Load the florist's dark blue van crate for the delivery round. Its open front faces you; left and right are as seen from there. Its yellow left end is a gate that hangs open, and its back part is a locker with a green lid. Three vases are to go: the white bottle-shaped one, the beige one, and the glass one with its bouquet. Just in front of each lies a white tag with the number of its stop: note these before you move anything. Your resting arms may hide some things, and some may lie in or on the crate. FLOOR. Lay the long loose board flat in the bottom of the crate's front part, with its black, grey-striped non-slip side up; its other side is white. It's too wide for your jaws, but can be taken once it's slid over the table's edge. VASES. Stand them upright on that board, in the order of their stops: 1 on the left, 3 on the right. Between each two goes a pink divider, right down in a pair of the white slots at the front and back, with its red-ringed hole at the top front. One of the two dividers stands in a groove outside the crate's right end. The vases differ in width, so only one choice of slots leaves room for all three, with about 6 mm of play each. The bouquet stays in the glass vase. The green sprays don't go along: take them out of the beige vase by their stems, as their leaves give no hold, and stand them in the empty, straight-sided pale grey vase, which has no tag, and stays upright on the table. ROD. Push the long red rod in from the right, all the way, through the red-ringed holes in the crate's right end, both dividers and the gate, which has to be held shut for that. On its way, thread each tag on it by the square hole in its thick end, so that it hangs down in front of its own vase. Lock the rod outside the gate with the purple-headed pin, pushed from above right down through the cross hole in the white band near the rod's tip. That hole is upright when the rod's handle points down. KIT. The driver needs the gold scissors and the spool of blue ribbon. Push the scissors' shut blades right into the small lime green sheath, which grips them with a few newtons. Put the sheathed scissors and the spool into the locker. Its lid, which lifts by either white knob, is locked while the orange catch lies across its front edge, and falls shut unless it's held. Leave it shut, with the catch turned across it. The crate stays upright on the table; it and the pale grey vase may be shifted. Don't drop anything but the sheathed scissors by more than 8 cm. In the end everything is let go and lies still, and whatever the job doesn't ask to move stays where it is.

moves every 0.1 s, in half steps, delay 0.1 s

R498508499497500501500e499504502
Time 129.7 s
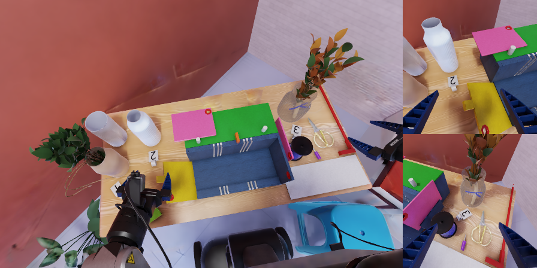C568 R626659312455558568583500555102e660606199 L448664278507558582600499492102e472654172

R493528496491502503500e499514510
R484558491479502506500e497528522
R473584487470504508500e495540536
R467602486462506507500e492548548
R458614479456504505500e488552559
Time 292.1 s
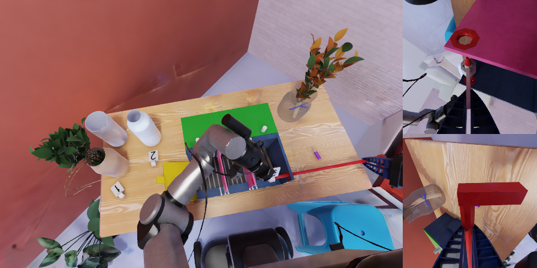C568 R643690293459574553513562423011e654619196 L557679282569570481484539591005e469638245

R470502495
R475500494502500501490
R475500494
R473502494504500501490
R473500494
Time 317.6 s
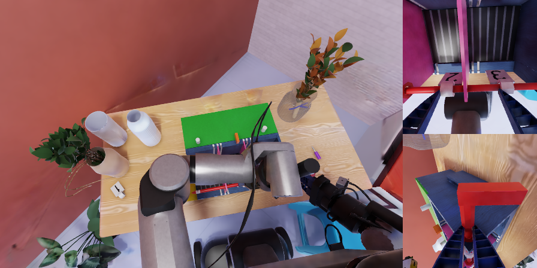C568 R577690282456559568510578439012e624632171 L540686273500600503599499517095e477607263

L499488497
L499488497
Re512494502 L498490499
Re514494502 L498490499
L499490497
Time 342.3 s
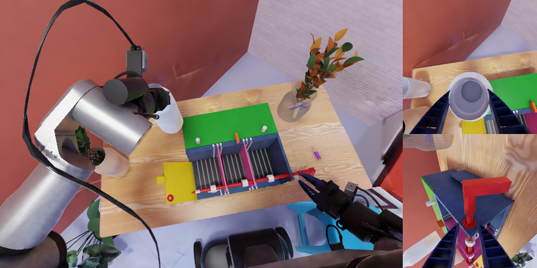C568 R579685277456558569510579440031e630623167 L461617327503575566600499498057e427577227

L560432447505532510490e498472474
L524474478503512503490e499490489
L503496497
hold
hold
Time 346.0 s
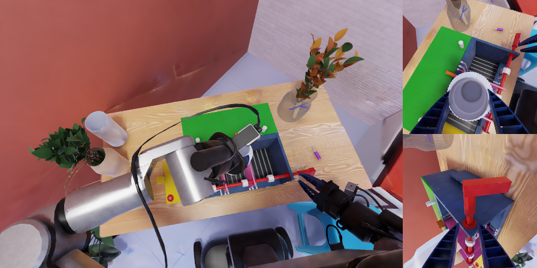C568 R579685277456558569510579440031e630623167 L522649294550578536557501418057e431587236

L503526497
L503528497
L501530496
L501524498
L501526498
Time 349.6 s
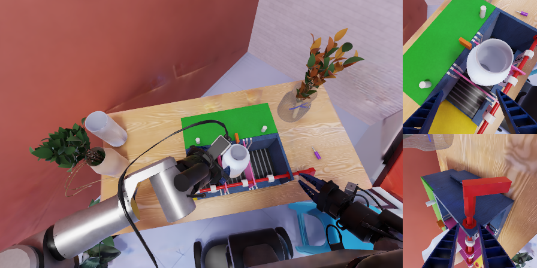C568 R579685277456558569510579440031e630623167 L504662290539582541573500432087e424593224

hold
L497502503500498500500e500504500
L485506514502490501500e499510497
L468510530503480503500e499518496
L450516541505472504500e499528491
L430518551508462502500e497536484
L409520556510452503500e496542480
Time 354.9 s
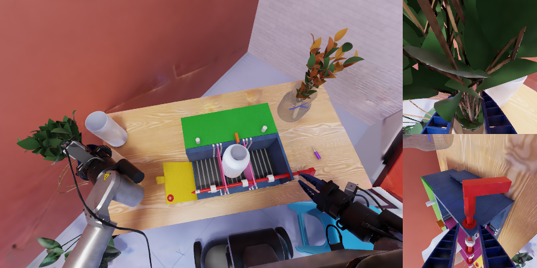C568 R579685277456558569510579440031e630623167 L384662299426542552557500582036e425620200

L501476503
L501470503
L501464504
L501472504
L501474503
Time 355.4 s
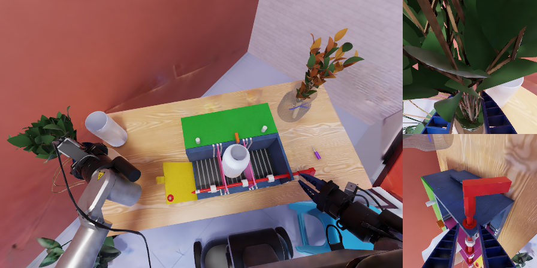C568 R579685277456558569510579440031e630623167 L384656299426542552557500582036e423617200

L501470503
L501466503
L501472503
L501472503
L501470503
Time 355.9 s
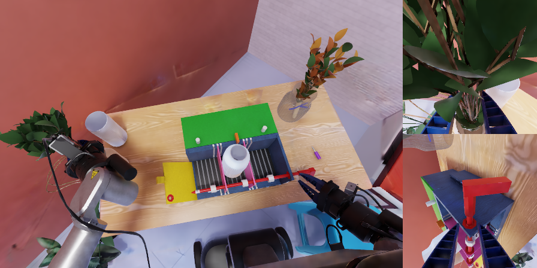C568 R579685277456558569510579440031e630623167 L384650299426542552557500582036e422613200

L501464504
L501472503
L503472503
L503470503
L501466504
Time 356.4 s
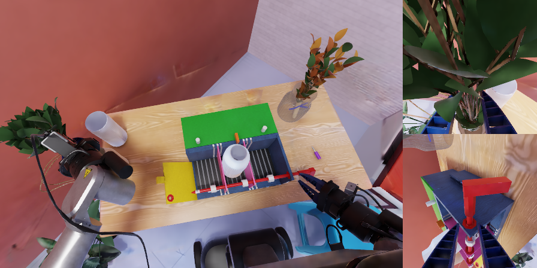C568 R579685277456558569510579440031e630623167 L384643299426543552557500582036e421610200

L501472503
L501472503
L501470503
L501464503
L503474503
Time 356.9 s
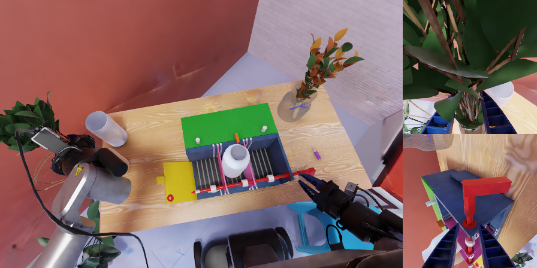C568 R579685277456558569510579440031e630623167 L384637299426542552557500582036e420606200

L503472503
L501470503
L501464504
L501474503
L503472503
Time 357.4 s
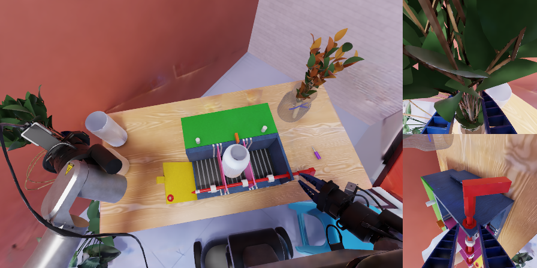C568 R579685277456558569510579440031e630623167 L384631299426542552557500582036e420603200

L502470501
L501464503
L501474503
L503472503
L504470501
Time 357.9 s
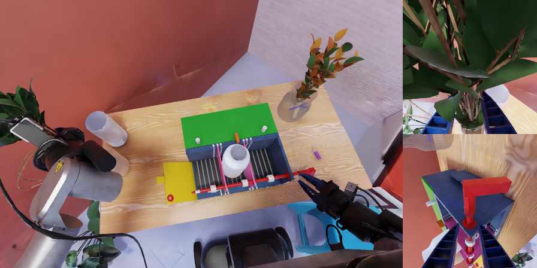C568 R579685277456558569510579440031e630623167 L383625299426542552557500582036e419600200

L501464503
L501472503
L501472503
L502470501
L500466500
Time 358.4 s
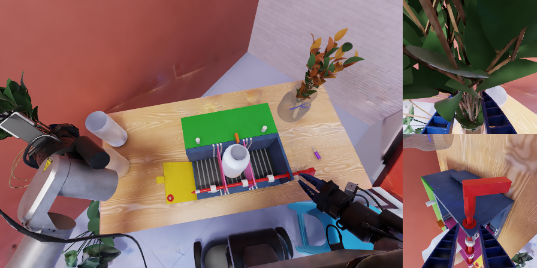C568 R579685277456558569510579440031e630623167 L384619299426543552558500582036e419596201

L499474502
L499486502
L500494500
hold
hold
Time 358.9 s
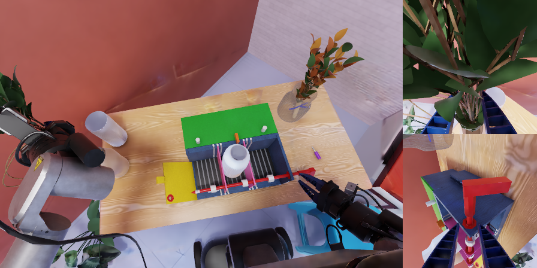C568 R579685277456558569510579440031e630623167 L384614299426542552558500582036e419595202

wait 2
L498498506500502500490e499500502
L491500522499506497490e501508509
L482504545497510495490e504516522
L479506562498514493490e504522533
L478504577500520494490e508526540
L480502586502522494490e510526547
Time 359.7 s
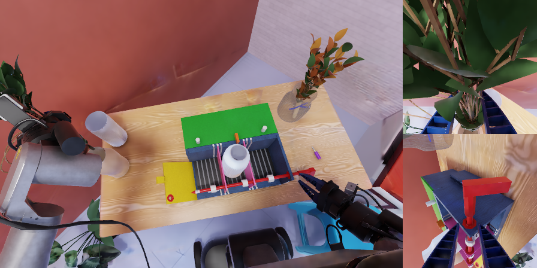C568 R579685277456558569510579440031e630623167 L380615310433545558566500575036e420598207

L484500591503522497490e514522555
L492496594504524499490e518516558
L499494585506522502490e519512554
L502490574505518504490e519506548
L505492558503514503490e515502540
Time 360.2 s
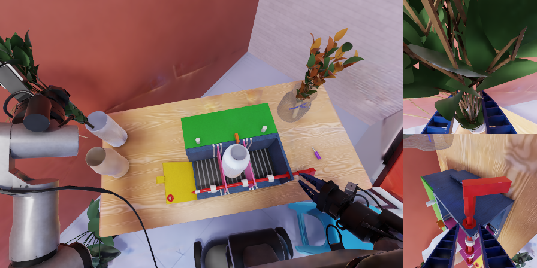C568 R579685277456558569510579440031e630623167 L377614332446544572580499560036e423602219

L504492535504508501490e509500524
L504498514e503500509
L503500505
hold
hold
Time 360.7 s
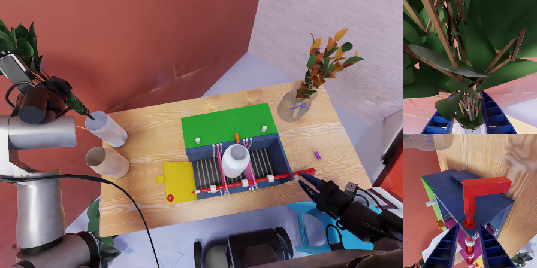C568 R579685277456558569510579440031e630623167 L378613338450542576583499556036e425603224

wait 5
L500512500
L500524500
L501532498
L503522499
L502522501
L502526501
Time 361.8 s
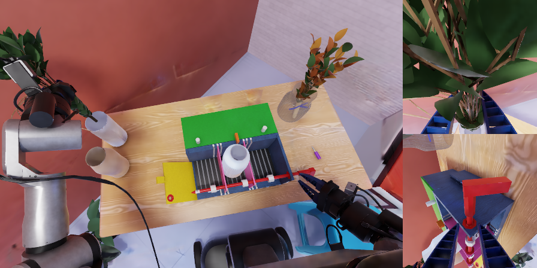C568 R579685277456558569510579440031e630623167 L378618338450542576583499556036e425605223

L501532498
L501524498
L502522501
L502526501
L502532501
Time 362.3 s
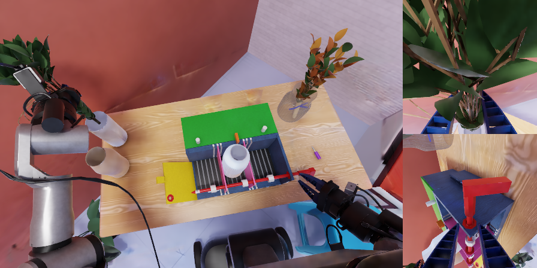C568 R579685277456558569510579440031e630623167 L378625338450541576583499556036e426608223

L501524498
L499524497
L498526499
L500532500
L499524497
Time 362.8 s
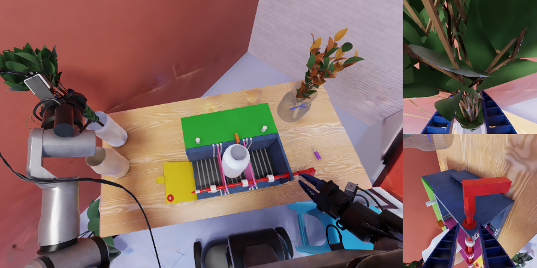C568 R579685277456558569510579440031e630623167 L378631339450541576583499555036e426611222

L499524497
L499528497
L501534498
L499524497
L499522497
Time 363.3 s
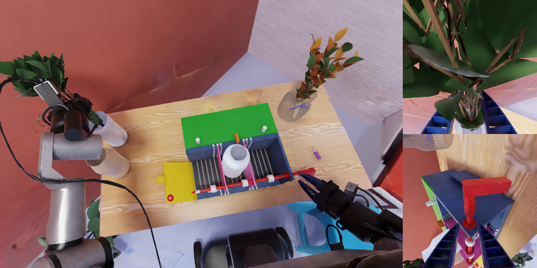C568 R579685277456558569510579440031e630623167 L378637339450541576583499556036e427614222

L498526499
L499534497
L499524497
L499524497
L498526499
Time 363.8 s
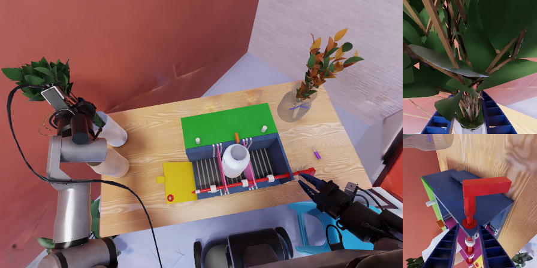C568 R579685277456558569510579440031e630623167 L378643339450541576583499555036e428617222

L499534497
L499524497
L501524498
L498526499
L499534497
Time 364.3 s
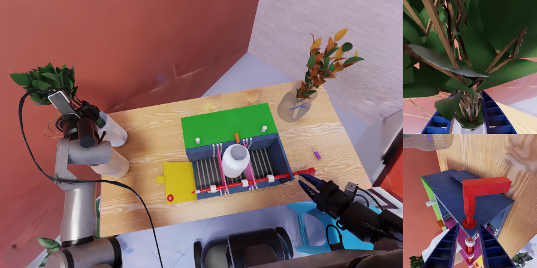C568 R579685277456558569510579440031e630623167 L378649339450541576583499555036e430619222

L499524497
L501524498
L498526499
L499534497
L499524497
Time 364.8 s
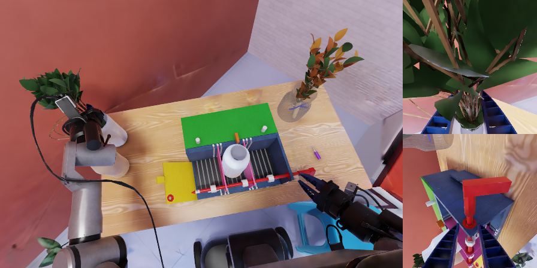C568 R579685277456558569510579440031e630623167 L378656339450541576583499555036e432622223

L501524498
L499526497
L499532497
L499524497
L501524498
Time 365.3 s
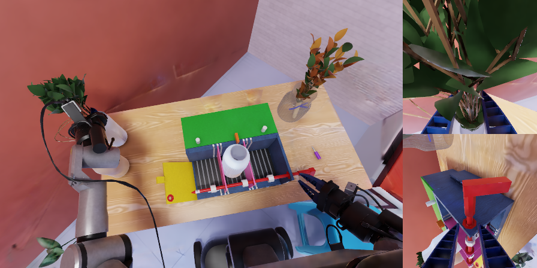C568 R579685277456558569510579440031e630623167 L378663339450542576583499556036e434625224

L498526499
L499530497
L501520498
L500508500500500500540
L498502499500500500540
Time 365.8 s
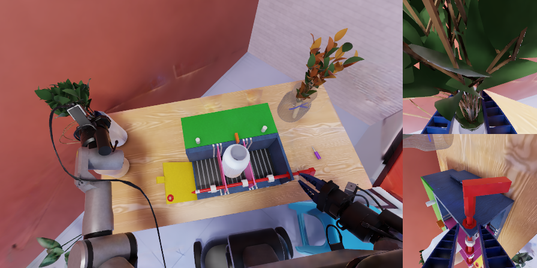C568 R579685277456558569510579440031e630623167 L378668339450542576583499555036e436627225

L498500499500500500532
L498500499500500500512
hold
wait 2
L505496489
L512492483
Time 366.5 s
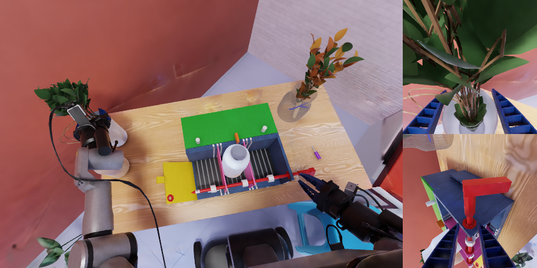C568 R579685277456558569510579440031e630623167 L378668338450542576583499555074e435627224

L512490481
L510490482
L509490484
L509492486
L509492486
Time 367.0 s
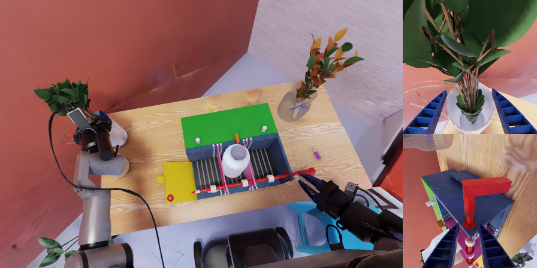C568 R579685277456558569510579440031e630623167 L381666334450542576583499556074e433628218

L508494488
L507494490
L507494490
L504494493
L504494493
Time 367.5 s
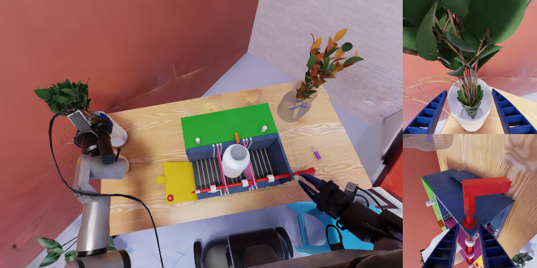C568 R579685277456558569510579440031e630623167 L383665331450542576583499555074e432629214

L504494493
L504494493
L504494493
L504494493
L505496491
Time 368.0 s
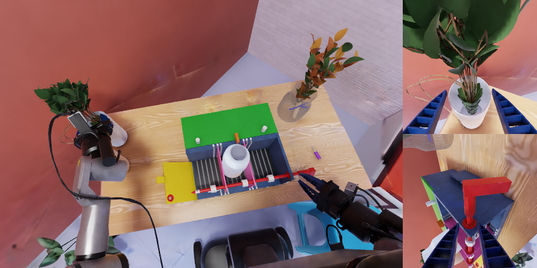C568 R579685277456558569510579440031e630623167 L384664330450542576583499555074e432629213

L505496491
L504496493
L504494493
L504494493
L502494494
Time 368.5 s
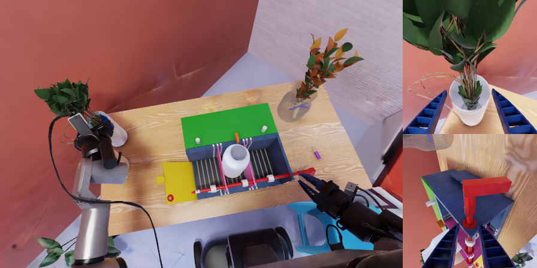C568 R579685277456558569510579440031e630623167 L385663328450542576583499555074e431629210

L501496496
hold
hold
hold
L496502492496498499500e499498497
L489512469492496493500e496496486
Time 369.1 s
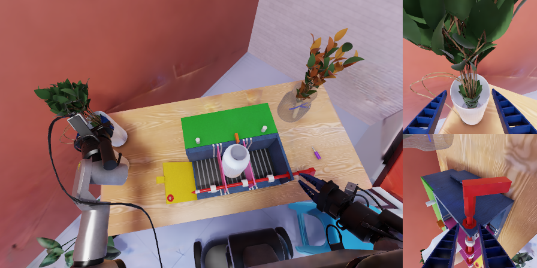C568 R579685277456558569510579440031e630623167 L385662327450542575583500556074e431629209

L482520442485492487500e492496472
L482530417476490484500e489494461
L495530406472496481500e489490455
L509526402471502478500e488488450
L522520408471506478500e490486453
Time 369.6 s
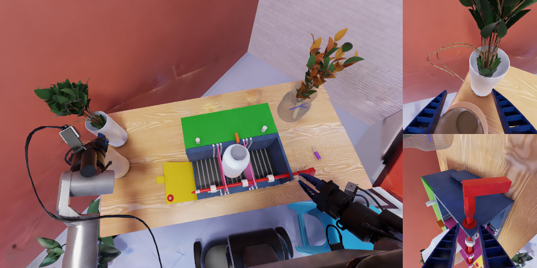C568 R579685277456558569510579440031e630623167 L384669308454563563581500559074e429627201

L531510420474510482500e492486460
L530504438481510488500e494488467
L518500462490506493500e496492480
L507500485e499496491
hold
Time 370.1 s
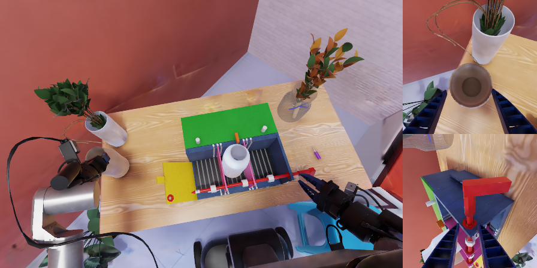C568 R579685277456558569510579440031e630623167 L390672292467578553584499554074e427624193

hold
hold
hold
R500500500500500500540 L502500501500500500528
R500500500500500500540 L502500501500500500528
R500500500500500500540 L500500500500500500515
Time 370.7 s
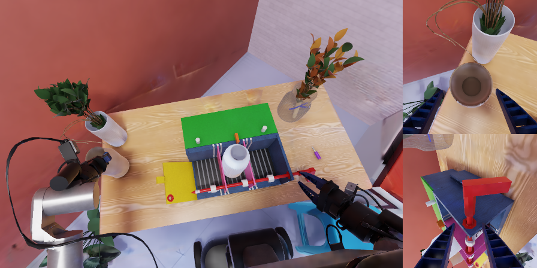C568 R579685277456558569510579440054e630623167 L390672292467578553584499554094e427624193

R500500500500500500538
R500500500500500500526
R500500500500500500511
hold
hold
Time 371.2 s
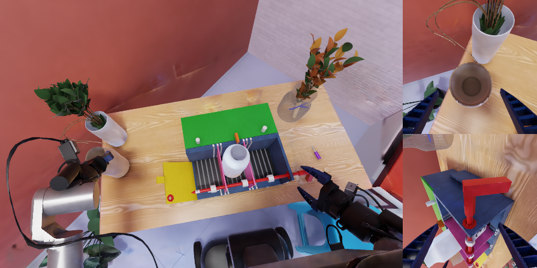C568 R579685277456558569510579440101e630623167 L390672292467578553584499554101e427624193

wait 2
L498510506
L496520511
L495526515
L496518511
L496516511
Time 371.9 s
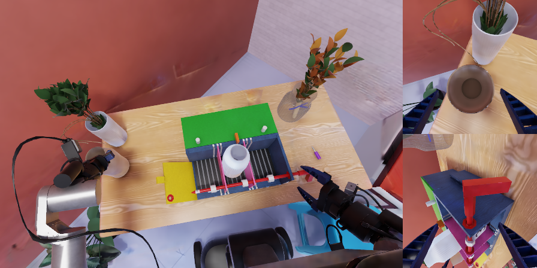C568 R579685277456558569510579440101e630623167 L389675294467578553584500554101e427625195

L494518513
L495518511
L496516511
L496514511
L498508506498500499460
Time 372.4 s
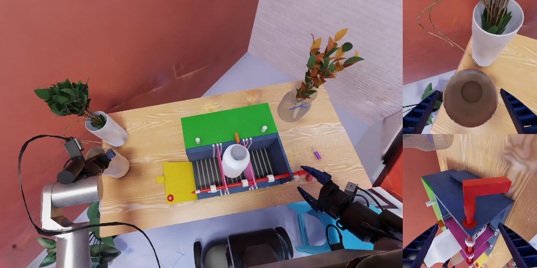C568 R579685277456558569510579440101e630623167 L387679297467578553584500554101e428627197

L499502502498500499460
L500500500500500500460
L500500500500500500460
L500500500500500500460
L500494500
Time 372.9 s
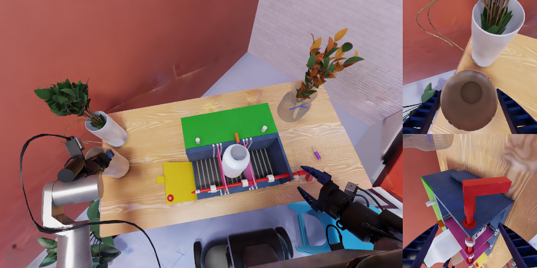C568 R579685277456558569510579440101e630623167 L387680297467579552584500553089e428627199

L500490500
L499484502
L501480504
L500480506
L500482506
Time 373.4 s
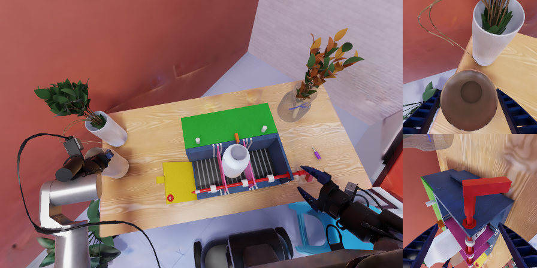C568 R579685277456558569510579440101e630623167 L387678297467579551584500554089e428626198

L501484504
L500484506
L500484506
L498482506
L500480506
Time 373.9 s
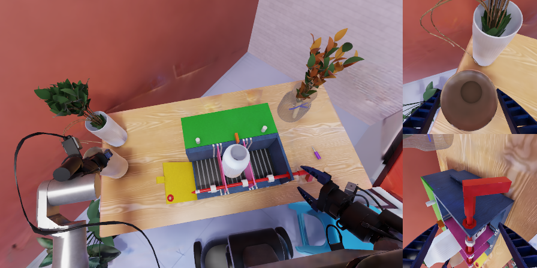C568 R579685277456558569510579440101e630623167 L387677296467580551584500554089e427625198

L500480506
L500482506
L500482506
L500482506
L500486506
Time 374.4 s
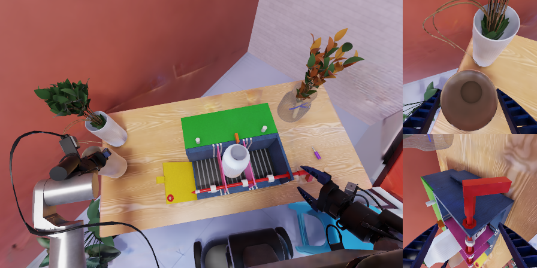C568 R579685277456558569510579440101e630623167 L387674297467580551584500554089e427624198

L500490506
L500490506
L500490506
L501494504
hold
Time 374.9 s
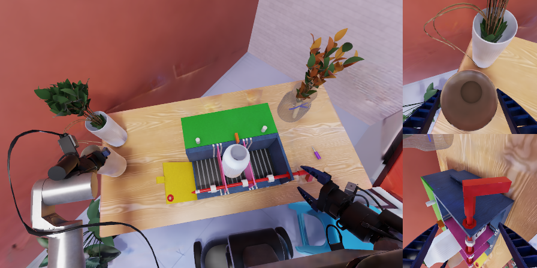C568 R579685277456558569510579440101e630623167 L387673297467579552584500554089e427624198

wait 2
L519486512501506498490e499498504
L575454540504524495490e497492516
L643412565505548491490e495484530
L697380567507568492490e493478542
L724364542505580497490e492472546
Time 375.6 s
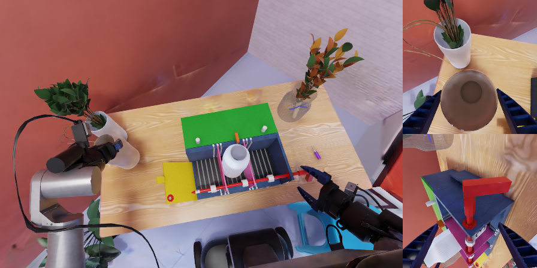C568 R579685277456558569510579440101e630623167 L409661306485579559595495531089e426622203

L723370502502586507490e494468546
L694390470502580513490e496470541
L644422455502566513490e497476529
L582456465503540511490e499484516
L529484486501514504490e500494506
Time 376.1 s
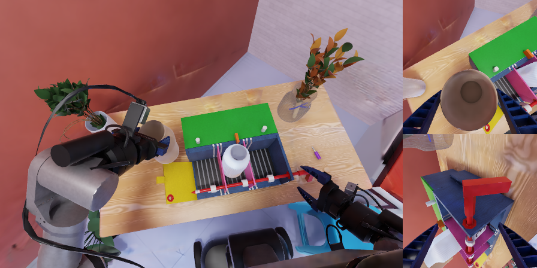C568 R579685277456558569510579440101e630623167 L457634302521579558593501464089e425615212

L505498497
hold
L498504499
hold
hold
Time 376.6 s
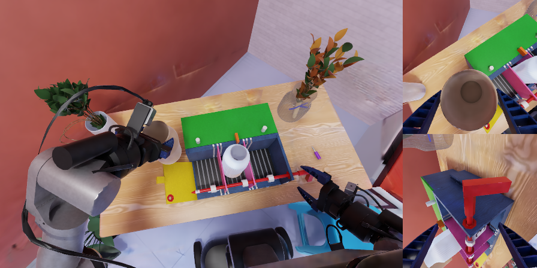C568 R579685277456558569510579440101e630623167 L459633301522579557592503461089e425615214

L577512480499528497490e510514516
L712522432497580495490e533540550
L738518408500592494490e540544561
L621504447501548496490e523522532
L523500488500510500490
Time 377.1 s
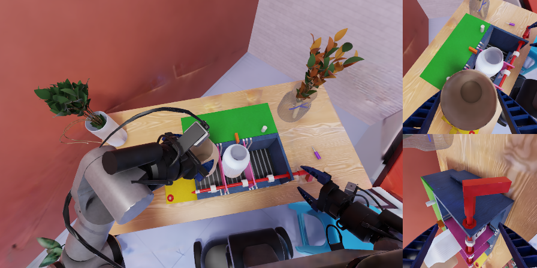C568 R579685277456558569510579440101e630623167 L493636289547579540565500424089e430620220

hold
hold
hold
L499512502
L499524502
L502532501499500502490e491496481
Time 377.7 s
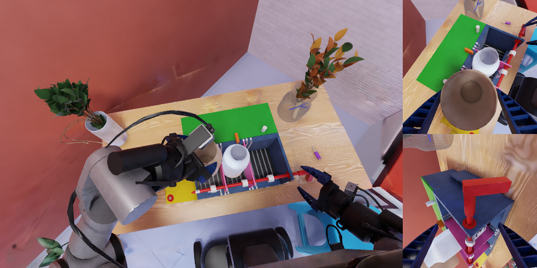C568 R579685277456558569510579440101e630623167 L494637289547579539564500423089e430621221

L503524499e488488484
L499526497
L501528498
L503530497
L503524497
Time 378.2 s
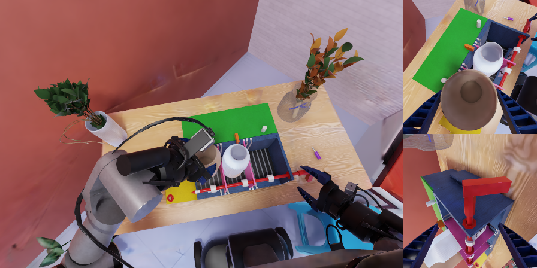C568 R579685277456558569510579440101e630623167 L494643289547579540564501423089e429622217

L503524497
L503528499
L505530497
L503524497
L503524497
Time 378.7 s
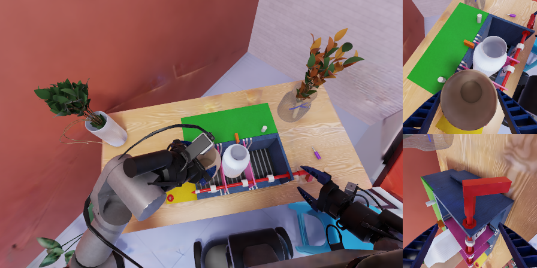C568 R579685277456558569510579440101e630623167 L494651289547579539564501423089e430626214

L503528499
L503530499
L503524499
L503524499
L503528499
